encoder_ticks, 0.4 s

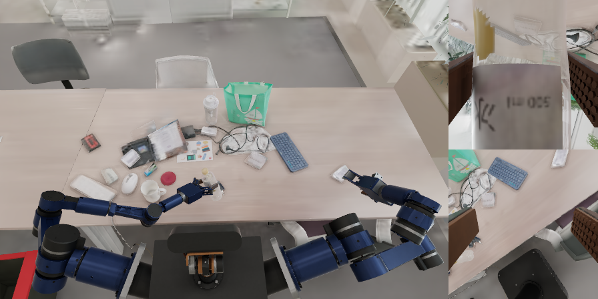R joints 99 -41 -147 -56 -145 -82, 236 -510 517, 56 -1 -83, -53 -77 -35, 75. L joints 39 58 -105 34 37 57, 424 -4 199, 59 -70 -42, 65 71 -28, 61. Camera -174 -27 1368, 56 -3 -83, -4 -100 1
3172,1583,373,1415,404,1119,75,2496,2709,858,2435,2467,2699,61

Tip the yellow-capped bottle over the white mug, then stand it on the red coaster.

3172,1583,373,1415,404,1119,75,2568,2540,838,2759,2413,2220,50
